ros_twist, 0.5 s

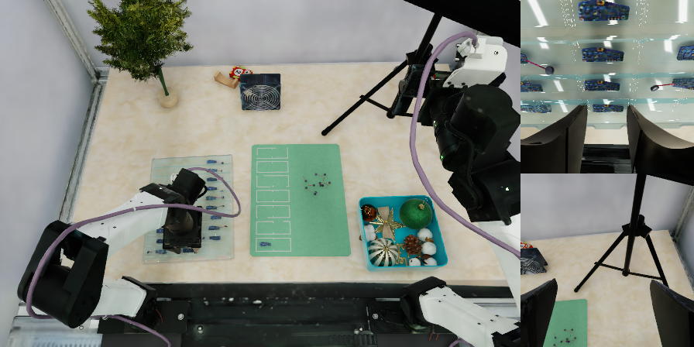R 315 -265 424, 99 -7 -11, -8 -100 -4, 86. L 165 221 16, 13 1 -99, 3 -100 0, 40. Camera -155 16 959, 49 2 -87, 0 -100 -2

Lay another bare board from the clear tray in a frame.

right_twist: {linear: {x: 0.000, y: 0.000, z: 0.000}, angular: {x: 0.00, y: 0.00, z: 0.00}}
right_gripper: {position: 0.086}
left_twist: {linear: {x: 0.001, y: -0.001, z: 0.005}, angular: {x: 0.01, y: 0.00, z: 0.00}}
left_gripper: {position: 0.020}
